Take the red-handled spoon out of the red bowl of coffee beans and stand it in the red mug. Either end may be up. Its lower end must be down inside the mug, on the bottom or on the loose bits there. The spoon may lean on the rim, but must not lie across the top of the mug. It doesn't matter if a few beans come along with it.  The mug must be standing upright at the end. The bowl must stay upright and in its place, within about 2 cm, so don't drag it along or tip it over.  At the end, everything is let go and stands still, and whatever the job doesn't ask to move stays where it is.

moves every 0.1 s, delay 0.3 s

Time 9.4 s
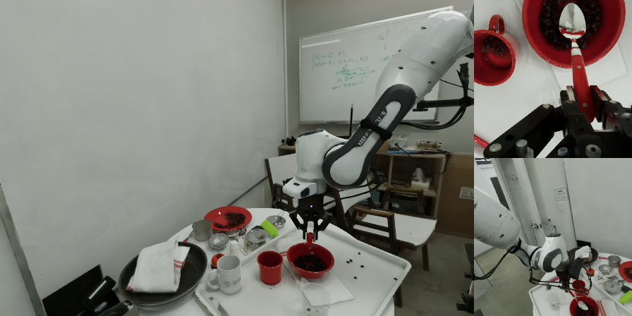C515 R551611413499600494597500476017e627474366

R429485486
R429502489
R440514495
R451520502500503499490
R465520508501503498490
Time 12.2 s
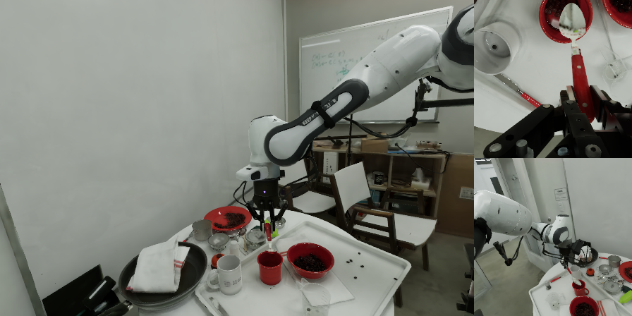C515 R517608409500599487597497478017e613489368

R494530500505500502490
R495525500505500502490
R496520500504501502490
R497517500503501503490
R497513501502501503490
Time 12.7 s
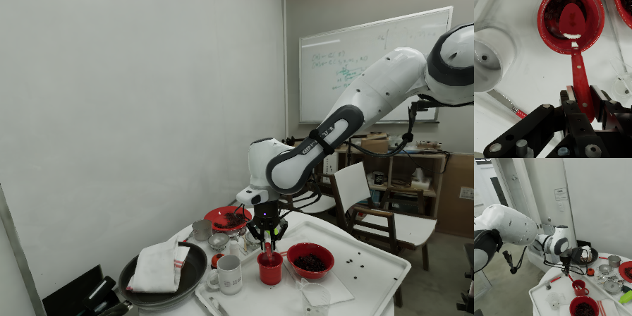C515 R517622408501600492598497478017e609496369

R497509501501500503490
R497506501
R497503501
R496502501501500503490
R496501502501500503490
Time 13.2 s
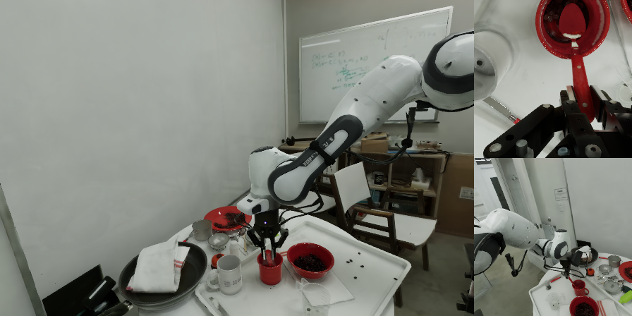C515 R517627408501600493597497478017e608499369

R496501501501500503490
R498502501
hold
hold
R502500498
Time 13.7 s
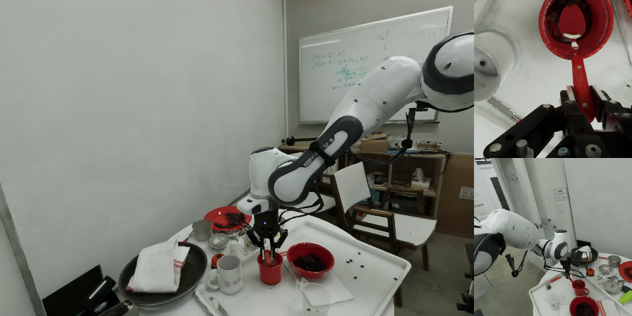C515 R516627408499600494597499478017e608499369

R502499498
R502499498
R502498499
R502498499
R502498499
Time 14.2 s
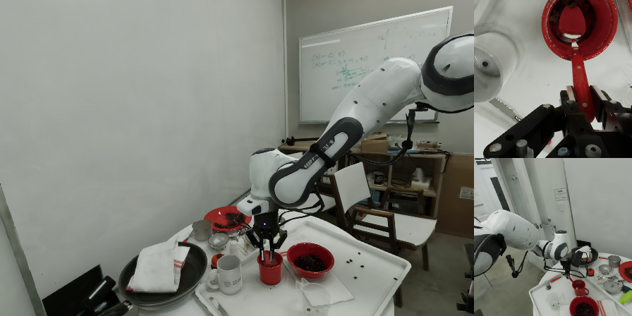C515 R516627409498600494597500478017e607499369

R502498499
R502498499
R501497500
R501497500
R501497501
R501498500
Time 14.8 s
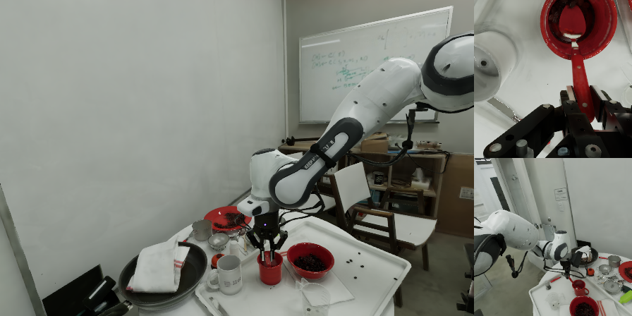C515 R516628408498600494598500478017e608499369

hold
hold
hold
hold
hold
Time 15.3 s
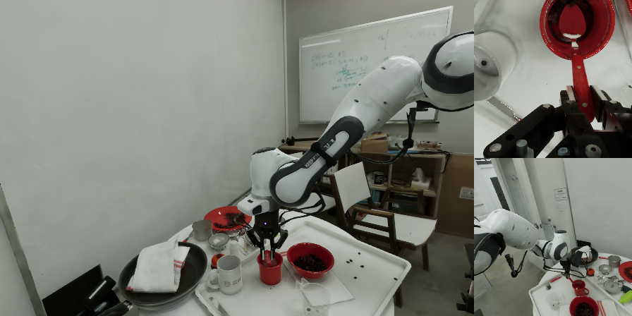C515 R516627408498600494598500478017e608498369

R499500500500500500540
R499500500500500500540
R499500500500500500540
R499500500500500500540
R499494500500500500540
R499487501500500500539
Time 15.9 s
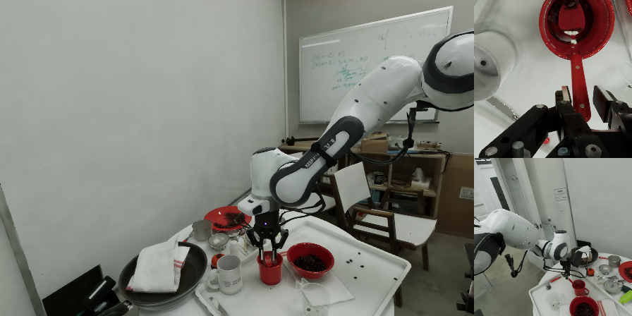C515 R516627408498600494598500478036e608498369

R500470501500500500531
R501455500500500499522
R503447498499500499513
R506443496
R507454494497501498500
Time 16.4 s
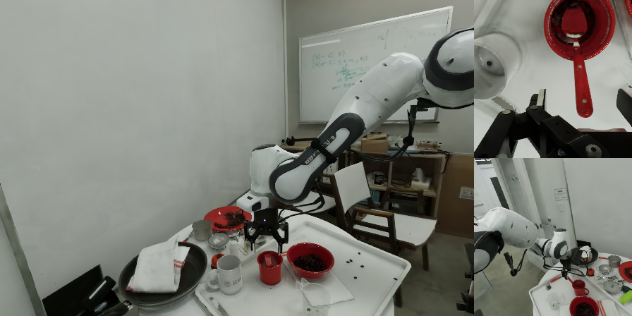C515 R515623409497600495598502478075e608496368

R508466493497501498500
R507482492496501498500
R506493492496500499500
R504499492496500499500
R503501492496500499500
